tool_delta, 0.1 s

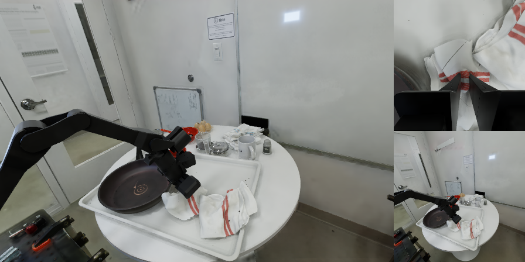R -104 471 527, 27 94 20, 60 0 -80, 7. Camera 554, -6 43 90, 99 14 0

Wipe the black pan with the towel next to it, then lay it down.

R500499497500499500493
